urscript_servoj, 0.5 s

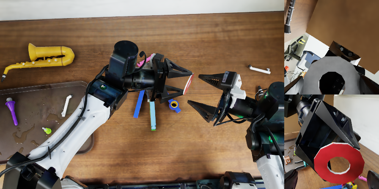R joints -6 49 37 -2 -66 -11, 255 -120 317, 48 87 -9, 87 -49 0, 78. L joints -32 88 67 1 60 -100, 279 -88 314, -4 -98 -18, 49 -18 85, 61. Camera 27 35 890, 36 -1 -93, -4 -100 0
servoj([-0.1061, 0.8635, 0.6537, -0.0293, -1.1573, -0.1872]) # right
rq_move(40) # right
servoj([-0.5500, 1.5400, 1.1720, 0.0100, 1.0388, -1.7510]) # left
rq_move(87) # left

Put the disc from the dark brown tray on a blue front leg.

servoj([-0.0406, 0.8969, 0.6518, 0.0428, -1.0729, -0.1283]) # right
rq_move(42) # right
servoj([-0.5500, 1.5400, 1.1722, 0.0100, 1.0355, -1.7510]) # left
rq_move(122) # left
